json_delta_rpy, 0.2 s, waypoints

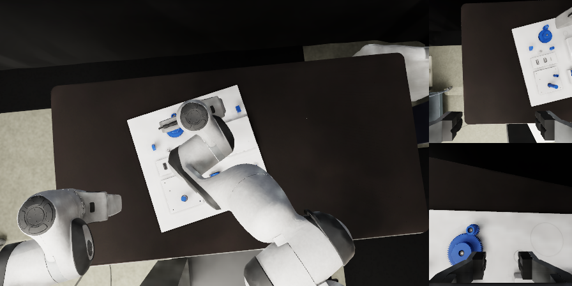R 614 71 78, 18 6 -98, 25 -97 -1, 35. L 380 350 292, 2 1 -100, -3 -100 -2, 78. Camera 402 23 1285, 10 -1 -99, -10 -99 0

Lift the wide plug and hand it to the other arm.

{"right": {"position": {"x": -13.9, "y": -97.0, "z": 1.4}, "rotation": {"roll": 2.4, "pitch": -10.6, "yaw": 0.9}, "grip": 0.46}, "left": {"position": {"x": 0.6, "y": -0.7, "z": 0.2}, "rotation": {"roll": 0.0, "pitch": 0.1, "yaw": -0.1}}}
